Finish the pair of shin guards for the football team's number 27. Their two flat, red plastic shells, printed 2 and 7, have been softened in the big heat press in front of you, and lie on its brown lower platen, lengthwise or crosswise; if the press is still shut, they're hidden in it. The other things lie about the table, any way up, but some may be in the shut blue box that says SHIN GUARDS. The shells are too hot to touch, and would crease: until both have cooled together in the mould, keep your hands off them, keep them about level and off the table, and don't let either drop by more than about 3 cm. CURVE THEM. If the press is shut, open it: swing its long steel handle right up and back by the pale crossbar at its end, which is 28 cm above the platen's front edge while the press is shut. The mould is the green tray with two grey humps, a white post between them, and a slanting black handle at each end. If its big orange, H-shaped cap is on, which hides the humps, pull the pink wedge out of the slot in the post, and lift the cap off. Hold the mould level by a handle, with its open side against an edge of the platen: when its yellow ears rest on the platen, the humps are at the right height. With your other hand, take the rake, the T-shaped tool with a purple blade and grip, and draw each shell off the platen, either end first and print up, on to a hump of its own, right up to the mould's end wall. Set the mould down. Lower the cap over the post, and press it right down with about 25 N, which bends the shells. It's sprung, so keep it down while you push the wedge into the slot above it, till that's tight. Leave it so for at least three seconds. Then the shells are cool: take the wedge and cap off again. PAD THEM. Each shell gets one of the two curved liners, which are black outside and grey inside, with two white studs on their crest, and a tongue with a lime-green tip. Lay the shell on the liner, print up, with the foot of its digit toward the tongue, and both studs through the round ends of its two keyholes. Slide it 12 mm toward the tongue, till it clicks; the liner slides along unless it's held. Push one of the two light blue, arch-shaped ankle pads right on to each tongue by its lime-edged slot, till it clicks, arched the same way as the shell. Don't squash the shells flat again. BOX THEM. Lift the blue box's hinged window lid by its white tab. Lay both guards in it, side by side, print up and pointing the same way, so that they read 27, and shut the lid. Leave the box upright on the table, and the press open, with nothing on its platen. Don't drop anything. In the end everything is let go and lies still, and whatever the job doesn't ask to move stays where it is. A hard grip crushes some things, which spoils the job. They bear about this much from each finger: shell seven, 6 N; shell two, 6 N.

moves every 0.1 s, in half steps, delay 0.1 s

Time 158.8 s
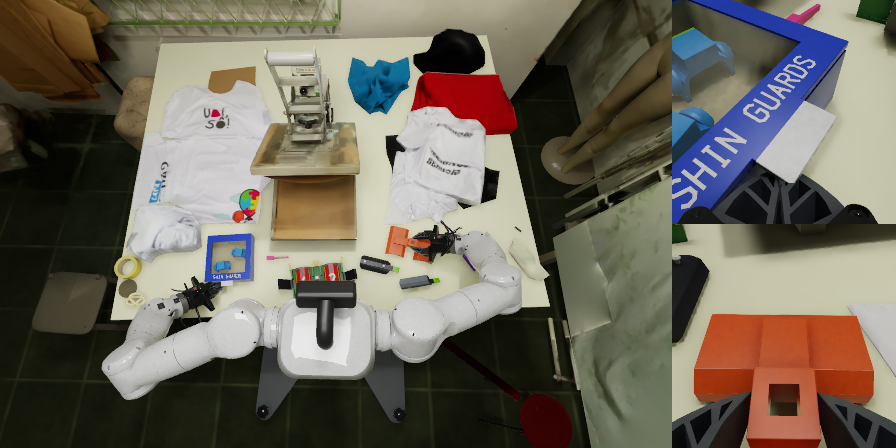C572 R573827332421559518522499597053e608726274 L389825290560565548562501422000e376717222

R500500500500500500506 L502470496
L502470496
L502472496
Re500508492 L502472496
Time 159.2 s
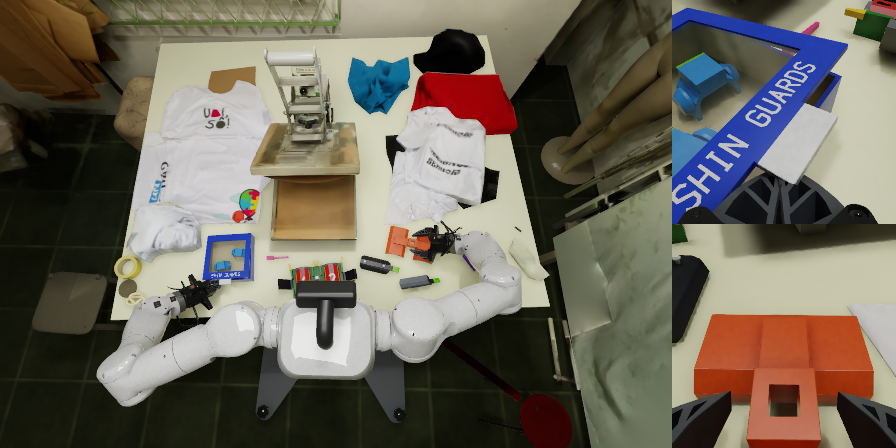C572 R573827332421559518522499597059e608726273 L389819291560564548562500422000e376713219

Re500508492 L502478496
L500478500
L500474502
L500470506
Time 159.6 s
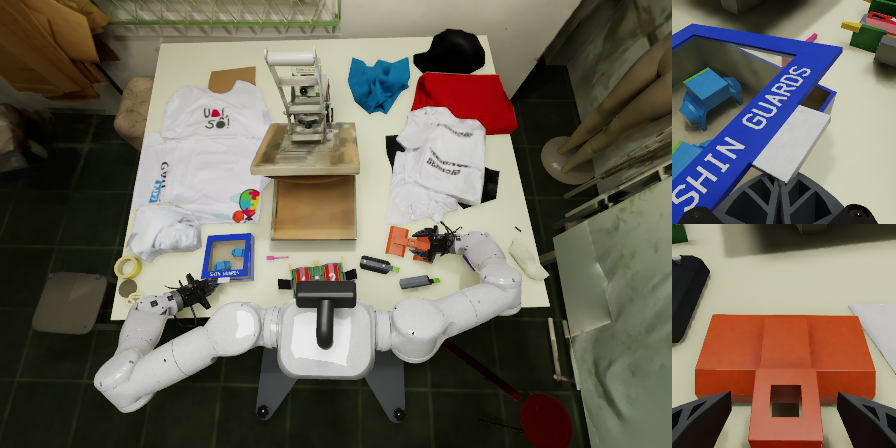C572 R572828332421559518522499597059e608727273 L389814291560564548562500422000e377711216

L502470504
L502470504
L502470504
L500470506
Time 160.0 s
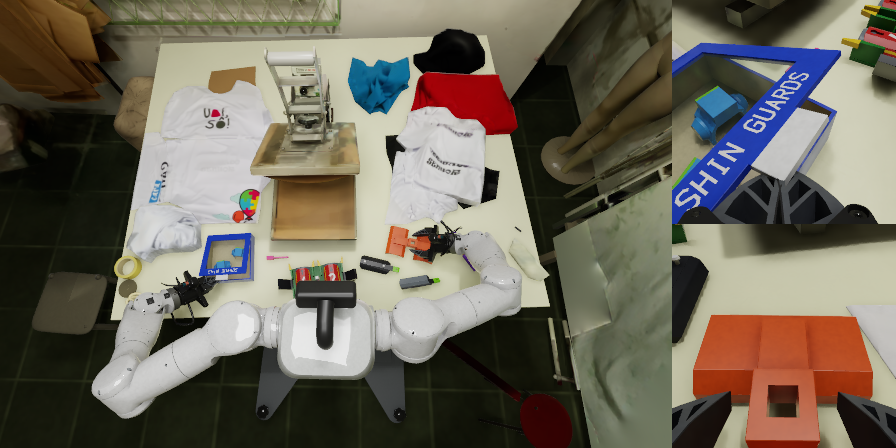C572 R573827332421559519522499597059e608727273 L389808292560564548562500422000e379709213

L500478504
L500480506
L500476508
L499472512
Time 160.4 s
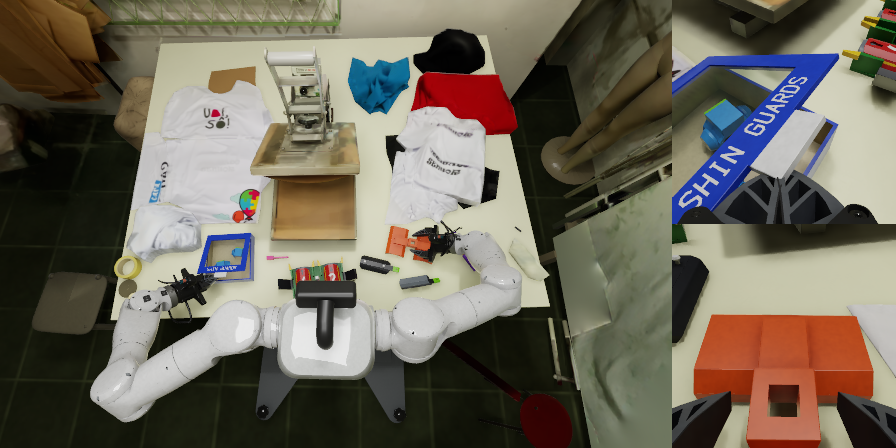C572 R573827332421559519522499597059e608727273 L389803294560564548562500422000e379707212

L499472512
L499472512
L501472510
L501474510
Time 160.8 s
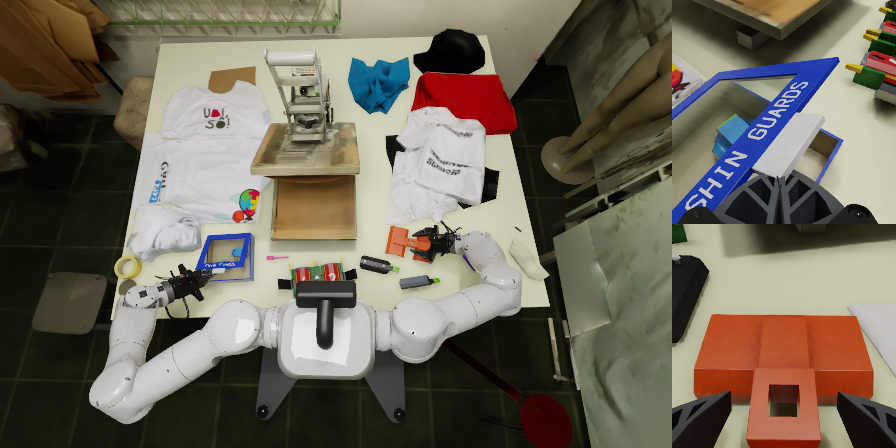C572 R573827332421559519522499597059e609727272 L388798297560564548562500422000e380706211

L502480508
R513470489502496500500 L498456532
R523442477502494500500 L497428556
R513448485504496500500 L497438554
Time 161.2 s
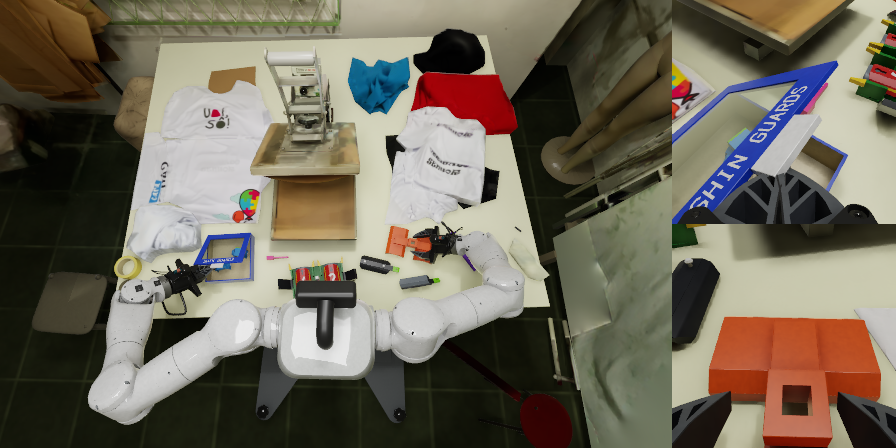C572 R575822329421559516520499598059e610724270 L388789303560565548563499422000e380705211

R491470489504494500500 L500468532
R480482491502494500500 L501482522
R482482493504494500500 L499480524
R482482491504494500500 L499480526
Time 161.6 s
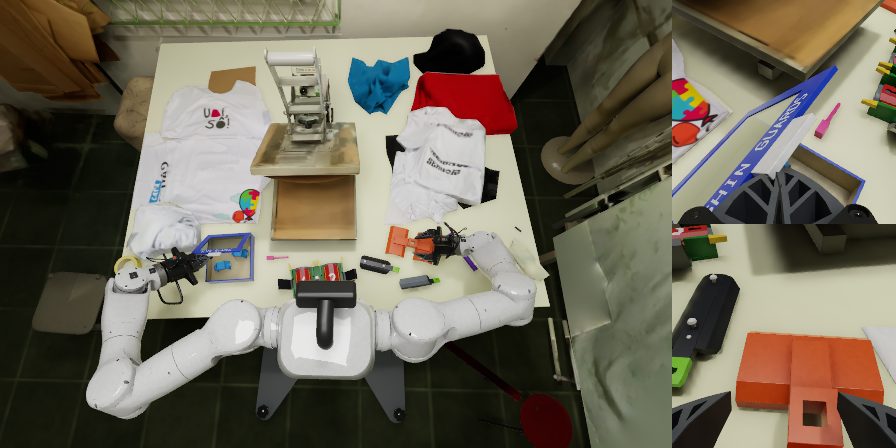C572 R573818326421559514516498599059e613720266 L388784308560564548562500422000e379705213

R482482491504494500500 L499480526
R482482491504494500500 L499480526
R486486495 L499484520
R486486495502496500500 L497486522
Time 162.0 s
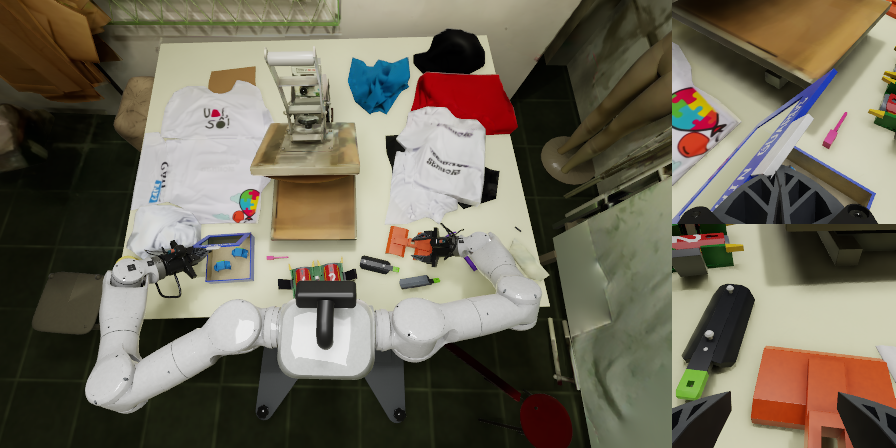C572 R570815324420559512512496599059e614718263 L387780313560564548562500422000e377705216

R484484491502496498500 L497486526
R480482491502494498500 L496486530
R480482491504494500500 L498486530
R480482491504494500500 L498486530
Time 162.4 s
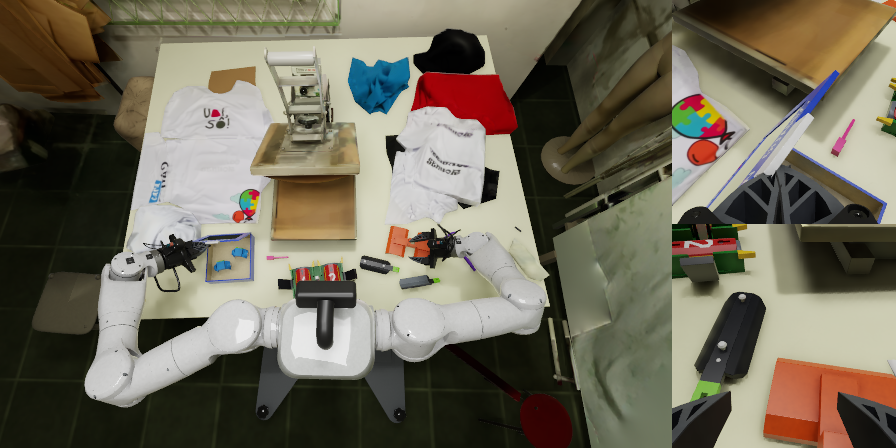C572 R566813321420560509508495600059e614716260 L387778318560564548562500422000e376706219

R483482489502494500500 L498486530
R482482491504494500500 L496486528
R486486493 L497488522
R486486493502496500500 L499490524
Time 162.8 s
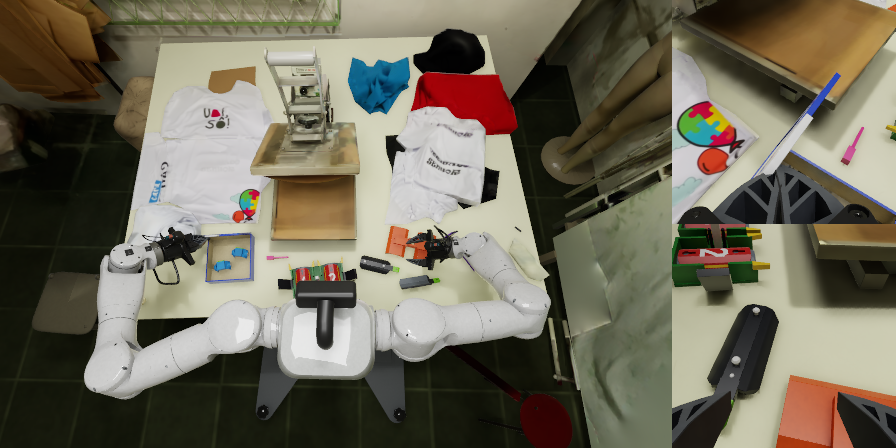C572 R563810319420560507504493600059e615714258 L386776323560564548562500422000e374706222

R484484493502494500500 L498492528
R482482491504494500500 L498492532
R482484491504494500500 L496492532
R482484491 L496492532
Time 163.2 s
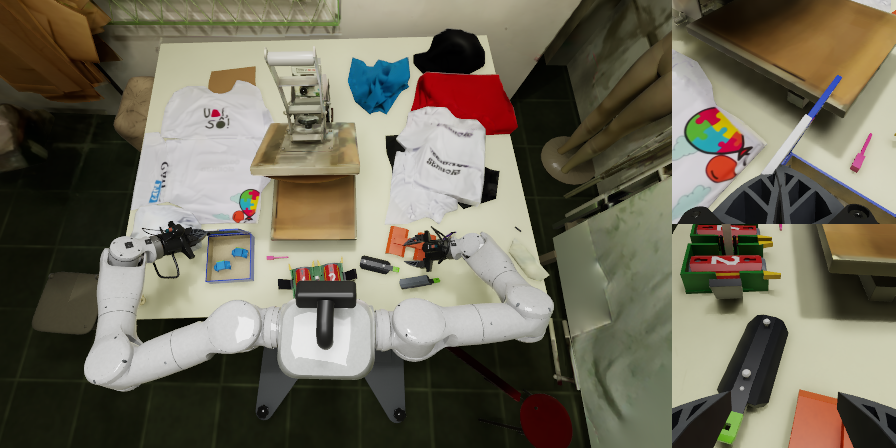C572 R560808316420560505500492600059e616713256 L386774328560564547562500422000e373706227

R480482491502494500500 L496492532
R481482489504494498500 L496492532
R486486493 L497492526
R494492498 L499496526
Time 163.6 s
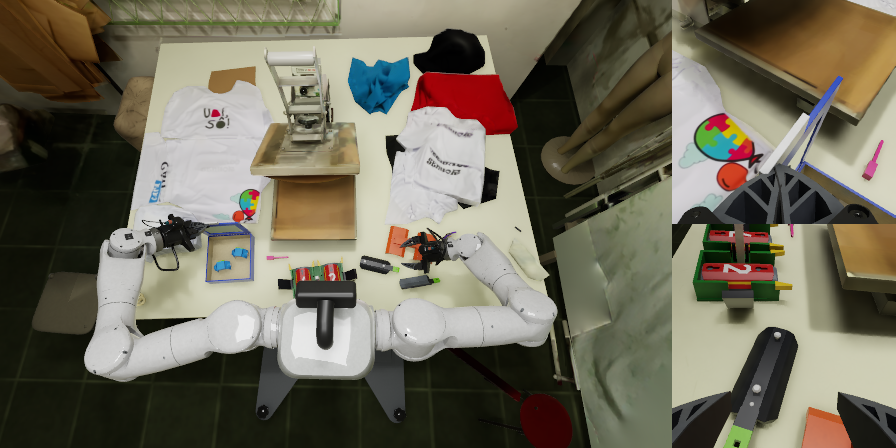C572 R557805314421561503496491599059e616712254 L386773334560564547562500422000e372707232

R498496502 L498498528
R498496504 L498498532
R498496504 L496500532
R500498504 L496500532
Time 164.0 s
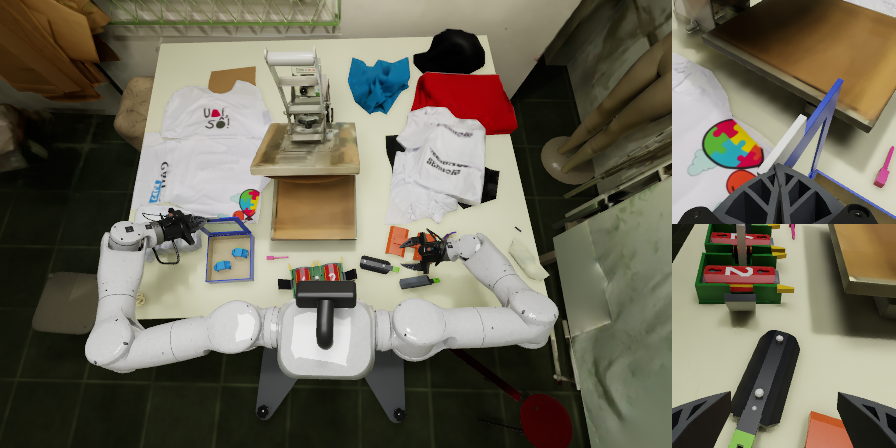C572 R557805314421561503496490599059e616712253 L385773339560564548562500422000e371707237

R500498504 L496500532
L496500532
L499500524
L499500512
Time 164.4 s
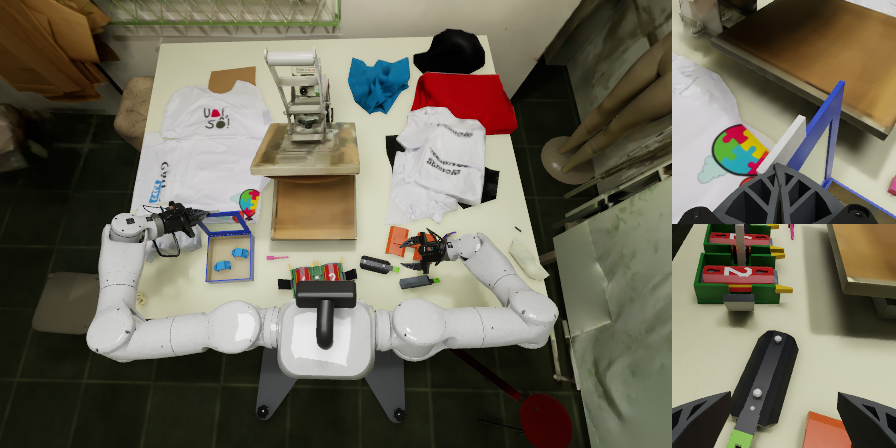C572 R557804314421561503496490599059e616712253 L385773345560564548562500422000e370707241

hold
L494492494500498500540
L493486488500498500540
L491482485500500500538
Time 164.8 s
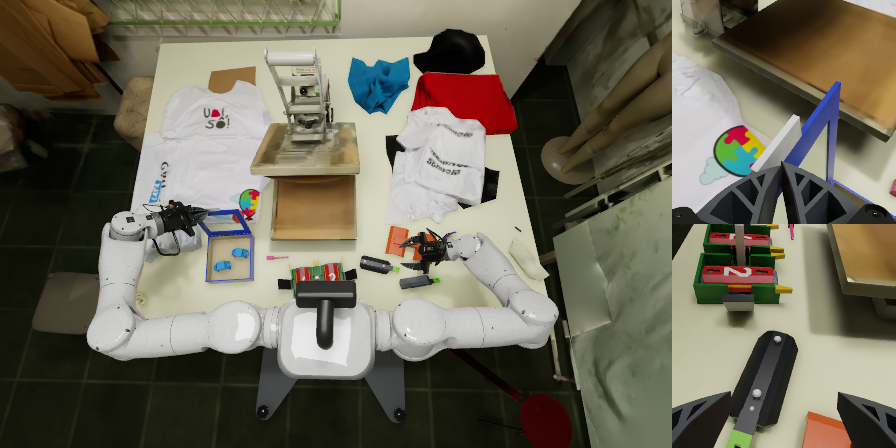C572 R557804314421561503496490599059e616712253 L384772344560564548562500422030e370707241

L493482488500500500518
L493484488500498500506
L493484488
L494488492
